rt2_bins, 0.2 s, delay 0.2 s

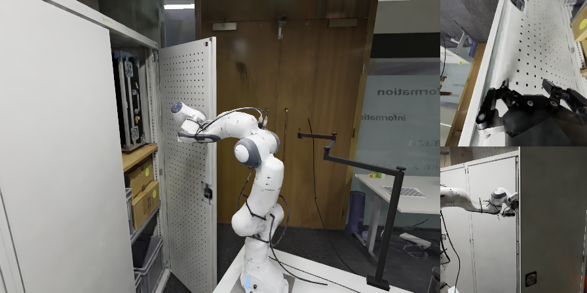R 498 -303 620, 12 -79 -60, 97 22 -10, 88. Camera -284 891 915, 46 -86 -24, -88 -47 0

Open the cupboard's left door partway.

0 121 107 129 127 99 137 0
